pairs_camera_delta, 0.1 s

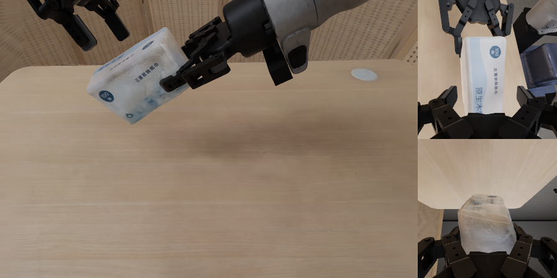R -56 -109 352, -85 35 39, -2 73 -68, 63. L -147 -146 326, 51 78 37, -16 51 -85, 85. Camera 398, -3 -69 -73

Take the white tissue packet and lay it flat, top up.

R: position x=+0 y=+0 z=-1 rotation rx=+0.1 ry=+0.0 rz=+0.1 grip=-41 | L: position x=+11 y=+22 z=+13 rotation rx=+0.4 ry=-0.4 rz=-0.5 grip=+1
